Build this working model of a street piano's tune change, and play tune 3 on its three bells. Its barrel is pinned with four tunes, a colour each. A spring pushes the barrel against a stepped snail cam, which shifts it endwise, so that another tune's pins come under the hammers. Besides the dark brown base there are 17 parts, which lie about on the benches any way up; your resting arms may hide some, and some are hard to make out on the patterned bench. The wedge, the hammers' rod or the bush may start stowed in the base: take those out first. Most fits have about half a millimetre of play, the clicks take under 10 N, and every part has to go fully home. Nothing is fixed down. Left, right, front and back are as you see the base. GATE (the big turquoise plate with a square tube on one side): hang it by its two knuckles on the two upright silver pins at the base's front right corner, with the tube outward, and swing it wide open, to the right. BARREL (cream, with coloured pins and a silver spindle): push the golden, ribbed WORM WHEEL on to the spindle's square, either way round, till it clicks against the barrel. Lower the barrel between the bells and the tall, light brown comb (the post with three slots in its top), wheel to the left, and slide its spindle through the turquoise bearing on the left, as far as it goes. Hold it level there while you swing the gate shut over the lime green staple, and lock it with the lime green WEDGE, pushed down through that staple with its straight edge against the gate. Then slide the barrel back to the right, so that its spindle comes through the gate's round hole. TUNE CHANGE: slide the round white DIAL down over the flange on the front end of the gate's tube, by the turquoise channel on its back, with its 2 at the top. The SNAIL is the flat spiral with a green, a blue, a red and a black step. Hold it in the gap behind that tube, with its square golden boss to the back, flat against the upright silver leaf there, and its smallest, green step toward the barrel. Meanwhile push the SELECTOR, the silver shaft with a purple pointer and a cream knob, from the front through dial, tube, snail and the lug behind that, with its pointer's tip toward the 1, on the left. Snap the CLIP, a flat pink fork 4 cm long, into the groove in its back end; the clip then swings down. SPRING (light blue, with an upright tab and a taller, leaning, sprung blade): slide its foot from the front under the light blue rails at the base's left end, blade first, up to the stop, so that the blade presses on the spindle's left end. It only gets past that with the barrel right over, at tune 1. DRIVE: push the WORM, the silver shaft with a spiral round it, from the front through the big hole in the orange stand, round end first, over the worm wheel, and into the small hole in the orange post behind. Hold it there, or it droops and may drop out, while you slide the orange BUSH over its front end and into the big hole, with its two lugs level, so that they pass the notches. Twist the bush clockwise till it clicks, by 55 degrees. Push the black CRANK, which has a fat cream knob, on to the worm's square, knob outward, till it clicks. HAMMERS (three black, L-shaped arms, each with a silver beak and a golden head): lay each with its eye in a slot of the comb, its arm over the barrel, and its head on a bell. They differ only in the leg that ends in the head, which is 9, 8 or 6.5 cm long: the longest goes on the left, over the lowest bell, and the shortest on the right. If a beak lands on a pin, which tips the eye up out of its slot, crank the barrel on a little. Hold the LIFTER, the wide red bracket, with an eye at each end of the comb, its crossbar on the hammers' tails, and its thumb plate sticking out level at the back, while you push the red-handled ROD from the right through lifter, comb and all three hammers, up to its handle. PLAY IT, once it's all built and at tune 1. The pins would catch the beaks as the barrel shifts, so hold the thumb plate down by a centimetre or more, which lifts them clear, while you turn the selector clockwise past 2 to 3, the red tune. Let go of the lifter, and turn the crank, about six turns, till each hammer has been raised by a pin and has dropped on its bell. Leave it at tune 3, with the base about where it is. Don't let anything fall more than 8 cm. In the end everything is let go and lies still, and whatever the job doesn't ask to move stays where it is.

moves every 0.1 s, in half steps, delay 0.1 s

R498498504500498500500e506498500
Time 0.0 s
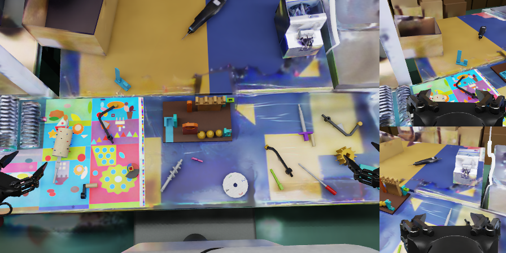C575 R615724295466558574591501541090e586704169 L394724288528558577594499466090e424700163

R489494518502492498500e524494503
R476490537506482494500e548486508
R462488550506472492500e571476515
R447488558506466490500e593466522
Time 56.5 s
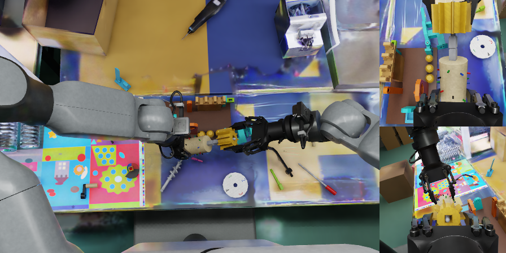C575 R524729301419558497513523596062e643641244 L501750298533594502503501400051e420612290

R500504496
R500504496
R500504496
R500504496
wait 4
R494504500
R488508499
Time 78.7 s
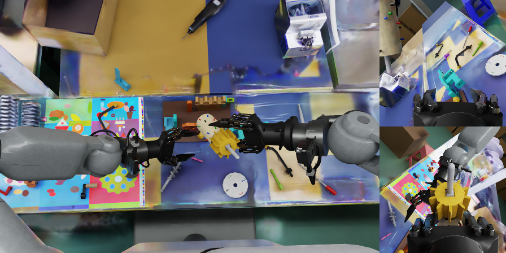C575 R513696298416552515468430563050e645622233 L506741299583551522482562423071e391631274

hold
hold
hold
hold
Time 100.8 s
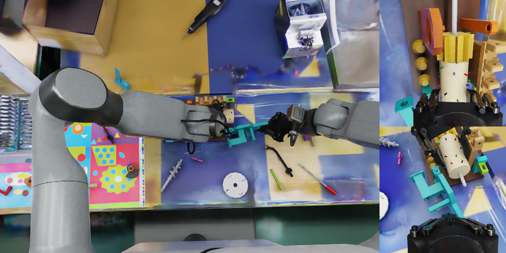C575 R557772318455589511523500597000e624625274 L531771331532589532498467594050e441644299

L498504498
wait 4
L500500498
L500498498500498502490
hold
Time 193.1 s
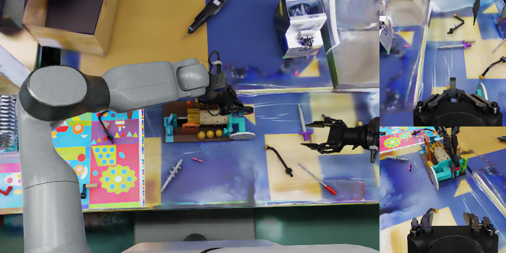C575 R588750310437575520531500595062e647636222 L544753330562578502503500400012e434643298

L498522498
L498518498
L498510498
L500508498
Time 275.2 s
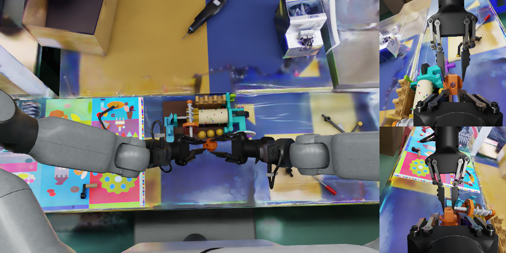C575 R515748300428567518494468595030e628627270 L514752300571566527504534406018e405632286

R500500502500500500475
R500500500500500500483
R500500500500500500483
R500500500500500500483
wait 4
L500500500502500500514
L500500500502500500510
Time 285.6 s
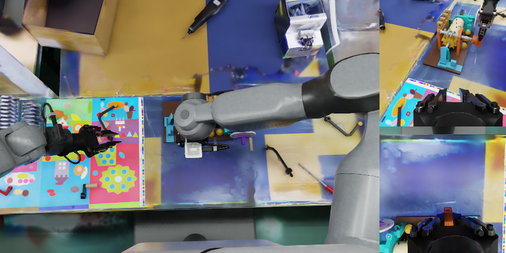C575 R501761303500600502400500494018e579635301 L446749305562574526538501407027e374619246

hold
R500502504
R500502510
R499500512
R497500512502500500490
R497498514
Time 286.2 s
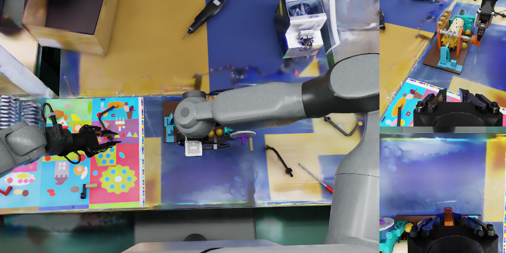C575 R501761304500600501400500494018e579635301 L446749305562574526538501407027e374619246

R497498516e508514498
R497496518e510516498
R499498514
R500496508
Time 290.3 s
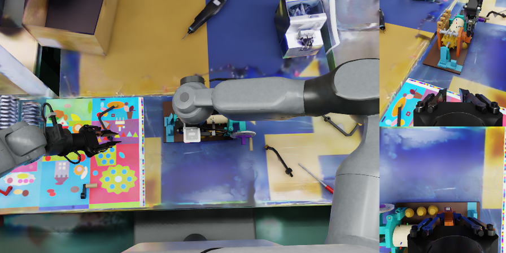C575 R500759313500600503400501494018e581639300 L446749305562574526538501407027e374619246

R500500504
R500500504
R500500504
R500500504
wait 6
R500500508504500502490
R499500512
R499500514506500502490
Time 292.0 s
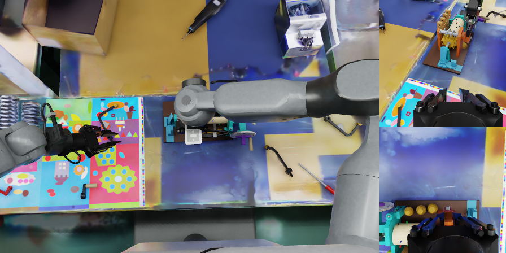C575 R500759313499600505400500493018e582639300 L446749305562574526538501407027e374619246

R499498524506502500490
R499500524506502500490
R499498524506502500490e502506498
R499498524506502500490
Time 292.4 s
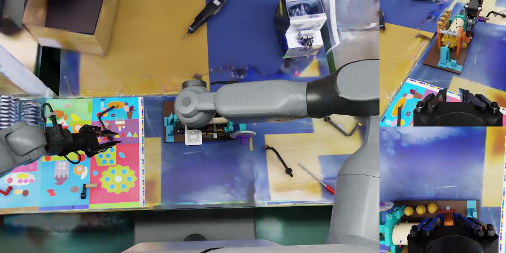C575 R500759313499600506400500493018e583640300 L446749305562574526538501407027e374619246

R499500524506502502490
R499498524506502502490
R499498524
R499498524
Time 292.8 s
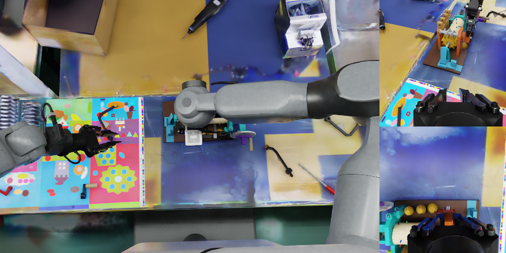C575 R500759313499600507400499493018e583640300 L446749305562574526538501407027e374619246

R499498524
R499498524
R499498524
R499498524
R499500512508504502490
R500500502510506504490
R500498502508504504490
R500498506
R502496510
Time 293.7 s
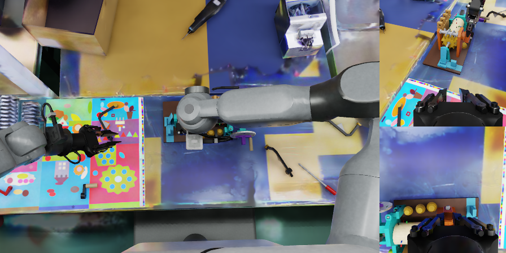C575 R500759313497599511400498496018e585641300 L446749305562574526538501407027e374619246

R501496514500500500490
R501496518
R501494522
R501494526500502500490
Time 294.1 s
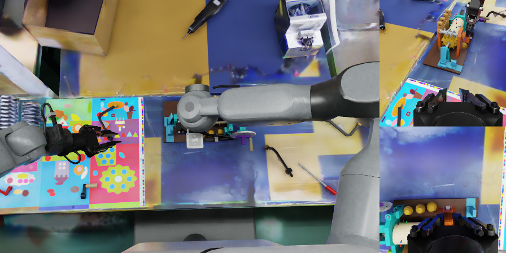C575 R500759314497599510400497495018e585641299 L446749305562574526538501407027e374619246

R501494520
R501494518502502504490
R503496516504502508490
R503496516504502502490
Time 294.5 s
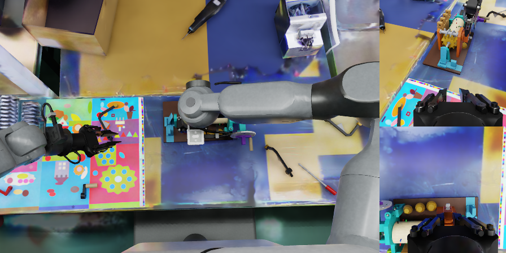C575 R500758315495600508400496495018e585641299 L446749305562574526538501407027e374619246

R501496516504502494490
R501496516504502490490
R501496514504502490490
R501496514504502498490
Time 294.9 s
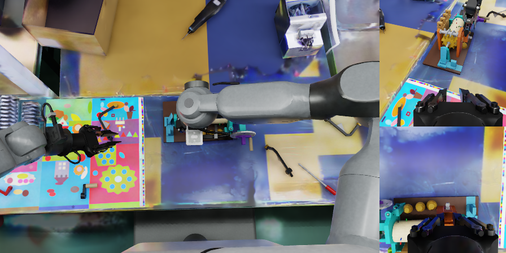C575 R500758315498600509400498495018e584641300 L446749305562574526538501407027e374619246

R502498510504500504490
R502498510504500508490
R502498510502500510490
R502498510502502502490
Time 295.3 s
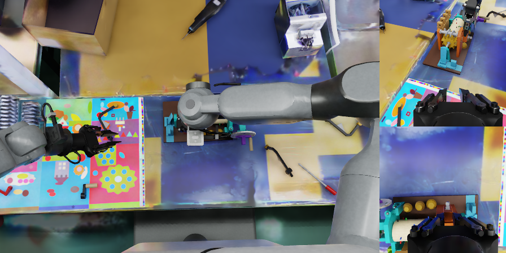C575 R500759315495599510400496495018e585641299 L446749305562574526538501407027e374619246

R502498510504502494490
R500498510504500490490
R500498508502500490490
R500498508504500498490
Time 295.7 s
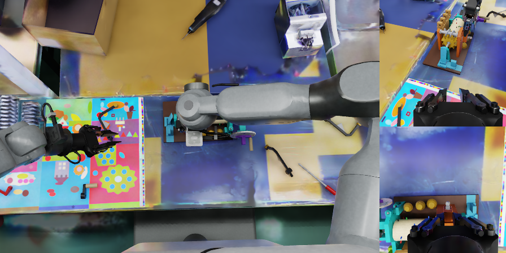C575 R500759316498599511400499495018e584641300 L446749305562574526538501407027e374619246

R500500510504500506490e518510495
R500500508504500506490e518510493
R500500508
R500500508
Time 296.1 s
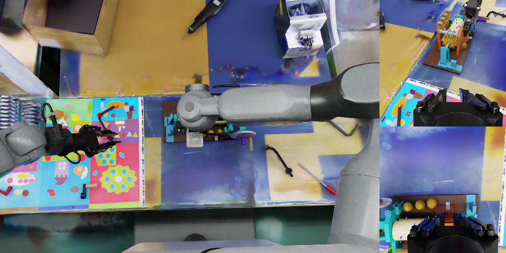C575 R500759316497599512400498495018e586642299 L446749305562574526538501407027e374619246

R500500508
R500500508
R500500508
R500500508
R500500508
R500500508
R500500508
R500500508
R500500508
R500500508
R500500506499500512490
R500500506499498526490
R502500504499500532490
R502500504499502532490
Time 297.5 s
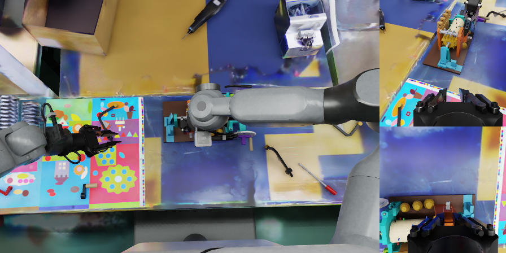C575 R500759316486598511401487493018e593642296 L446749305562574526538501407027e374619246

R502500504499502532490
R502500504499502532490
R502500504499502532490
R502500504499502532490
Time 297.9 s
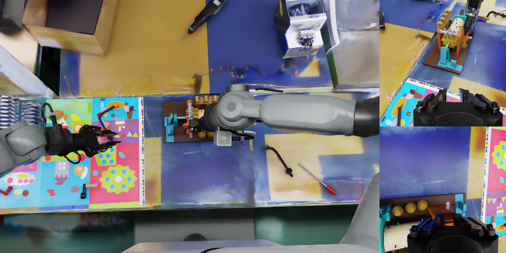C575 R500759316464593510407465493018e607645288 L446749305562574526538501407027e374619246

R502502504499504532490
R502502504499504532490
R502502504499502532490
R502502504497502532490
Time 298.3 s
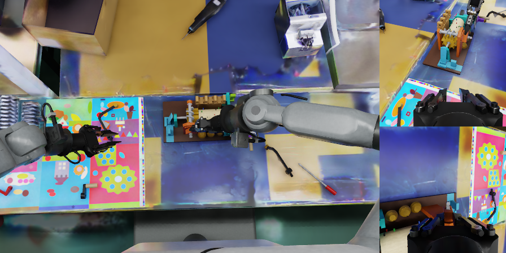C575 R501759316444582509417444493018e617649280 L446749305562574526538501407027e374619246

R502502504497504532490
R502502504499504530490
R502502504499502530490
R500502504497502530490
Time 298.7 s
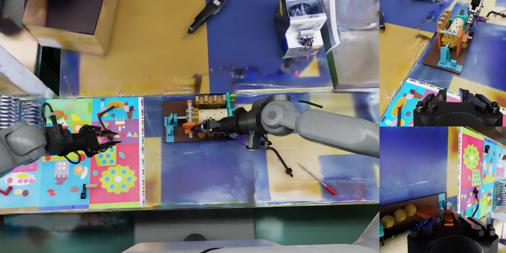C575 R501759316427568508432427494018e622653274 L446749305562574526538501407027e374619246

R500502504497502530490
R500502504497502530490
R500502504497502518490
R500502504
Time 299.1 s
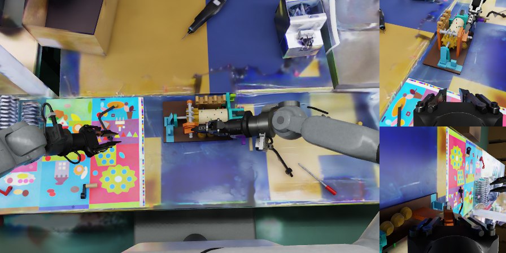C575 R501759316414551507448415495018e623659272 L446749305562574526538501407027e374619246

R498502504
R498502504
R498500504
R498500504
R498502504
R498502504
R498500504
R498500504
R498502504
R498502504
R498500504
R498500502 L483506519495504514540
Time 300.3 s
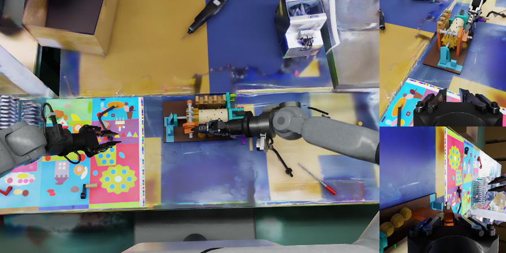C575 R501759316414550507450414495018e623659272 L446749305562574526538501407027e375618247

R498500500500500500490 L466510538491510528540
R498500500500500500514 L464504552491512532531
R498500500500500500512 L462504548493512532512
R514492499500500500510 L460506538493512532500
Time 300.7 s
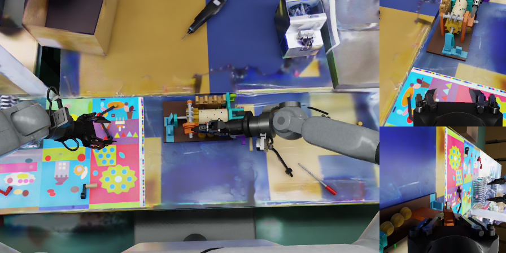C575 R501759316414550507450414495023e623659271 L440751312548586516531501405067e381613257

R528484495 L461504530491512532500
R550476492 L467504511491510530500
R565474487 L472504495493510526500
R561480487 L479504487495510520500
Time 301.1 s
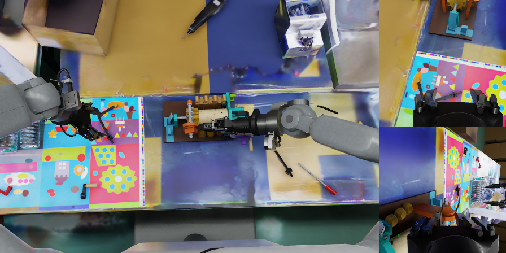C575 R507754316414550507450414494029e627656268 L432753316529596507524500403069e390608267

R563482487 L479504473495508520500
R565482483 L478506461493508522500
R573484483 L480506453491508520500
R547492486 L489504471495506512500
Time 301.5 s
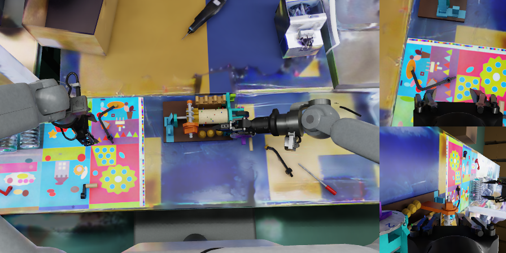C575 R520750315414550507450414494029e633651261 L427754310514599502518499402069e395604270

R547492486 L488506461495506512500
R557484481 L480510445495506518500
R575484483e522466467 L481512431493508520500
R549492488e513474483 L492506456495506512500
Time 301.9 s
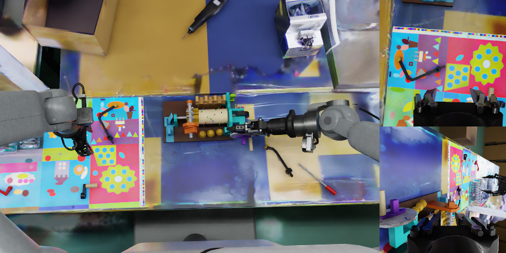C575 R531747313413550507450414494029e637647255 L423755301503600498514498401069e398602272

R520502493 L492512456496504510500
R500502492 L485520443495506516500
R498504490 L485526425491508516500
R498504490 L487530427491508514500
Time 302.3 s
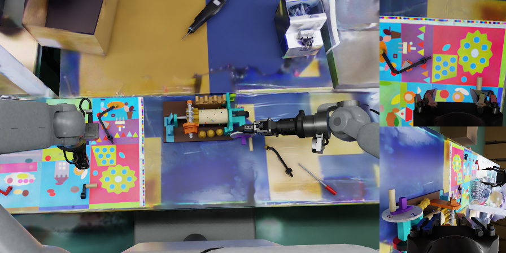C575 R535746313414550508450414494029e638644253 L420758291492600496511497401069e400603275

R498502490 L485534431493506514500e536520538
R498502494 L489532435493504514500e546520542
Re495488512 L492520454496504510500
Re495488512 L494518464496504506500
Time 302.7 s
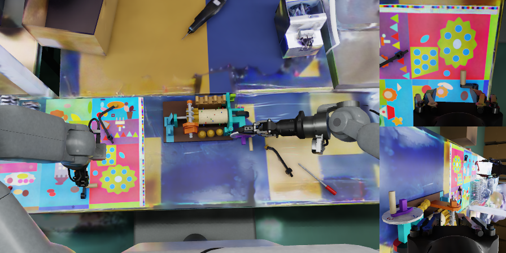C575 R535746312414550507450414495029e638644253 L418764280483598493508494401069e407607281

L494518466496502506500e539512530
L494516466496502506500e550510534
L493512472498504506500
L495512476
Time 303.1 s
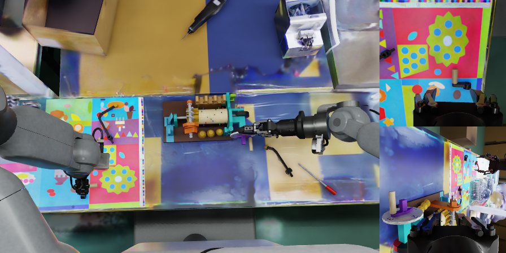C575 R535746312414550507449414495029e638643254 L416768274479597492507493400069e413609286

L497510478498502504500e539508522
L497506484e549504526
Re495488512 L497504486
Re495486512 L495506486498500502500
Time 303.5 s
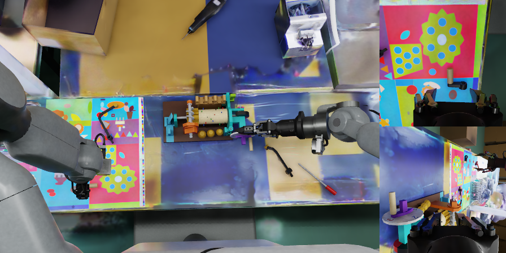C575 R535746312414550507450414495029e638643255 L416769271477597491506493400069e419611289

L497506486498500502500e527508515
L497506488498502504500e533508516
L496504490
L498502492
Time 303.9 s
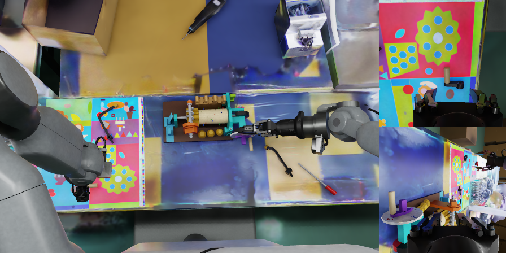C575 R535746312414550507450414495029e637642256 L415770269475596491505492400069e422612291

hold
hold
hold
hold
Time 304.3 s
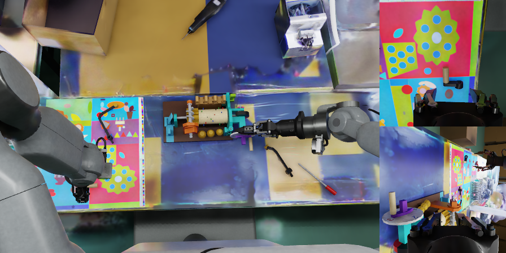C575 R535746312414550507449414495029e637642256 L415770269475596490505491401069e423613292

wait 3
L494522496
L488538493498498500500
L488540495
L490532504498500498500
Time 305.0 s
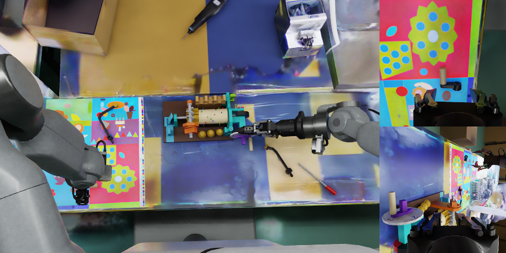C575 R535746312414550507449414495029e637641256 L414775267474596489506490401069e422617293

L494528502
L492522502
L496516500
L496512502e508512504
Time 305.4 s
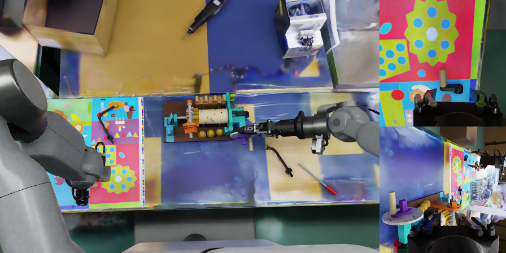C575 R535746312414550507449414495029e637641256 L412780266475596488506489401069e422622293

L498512504e508510504
L496510502
L498510502
L498510502
